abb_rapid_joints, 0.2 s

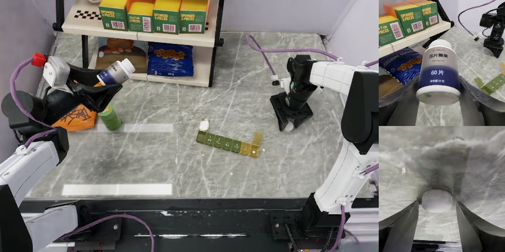R joints -2 117 74 -49 1 -15, 326 -325 13, 0 -1 -100, 25 -97 1, 54. L joints 9 71 26 63 61 -17, 323 214 271, 61 -77 16, -79 -62 2, 50. Camera -52 32 755, 45 -2 -89, -1 -100 2
T_ROB_R: MoveAbsJ [-1.8,116.6,74.0,-49.1,1.2,-15.0], vmax, fine, tool0;
T_ROB_R: g_MoveTo 53.6;
T_ROB_L: MoveAbsJ [9.4,70.8,25.9,63.2,60.9,-17.1], vmax, fine, tool0;
T_ROB_L: g_MoveTo 49.9;

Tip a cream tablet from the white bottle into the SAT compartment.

T_ROB_R: MoveAbsJ [-1.9,114.2,76.1,-53.2,0.8,-14.5], vmax, fine, tool0;
T_ROB_R: g_MoveTo 53.7;
T_ROB_L: g_MoveTo 8.2;
